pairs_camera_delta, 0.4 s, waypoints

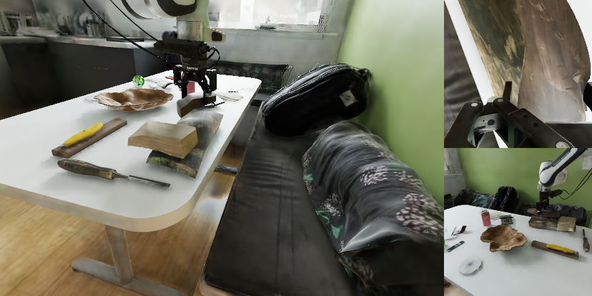R -86 -147 684, -4 88 48, -87 -27 41, 79. Camera 302, 6 -88 -47

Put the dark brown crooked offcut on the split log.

position x=+10 y=+26 z=+19 rotation rx=+1.1 ry=-0.9 rz=-0.1 grip=-40
